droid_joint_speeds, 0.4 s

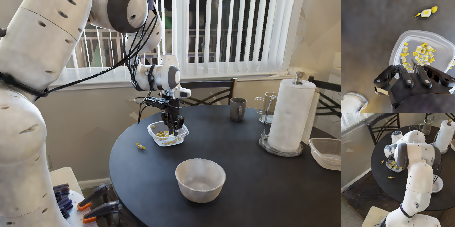R joints 11 38 17 -105 -24 137 38, 573 263 47, 0 -11 -99, -10 99 -11, 34. Camera 46 -503 541, 51 76 -39, 83 -56 0

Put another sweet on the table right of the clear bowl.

[0.00, -0.01, 0.00, 0.00, -0.01, -0.01, 0.00, 0.62]
